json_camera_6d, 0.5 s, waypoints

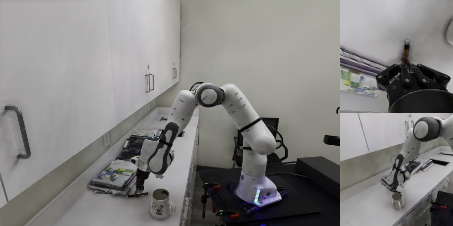R -185 457 1053, -27 94 21, 24 27 -93, 11. Camera 745, 0 -96 -28
{"arm": {"position": [-0.185, 0.457, 1.053], "rotation": [0.933, 0.201, 0.300, 0.241, 0.273, -0.931], "gripper": 0.011}}

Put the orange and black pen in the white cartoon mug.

{"arm": {"position": [-0.167, 0.415, 1.037], "rotation": [0.952, 0.189, 0.240, 0.192, 0.241, -0.951], "gripper": 0.000}}
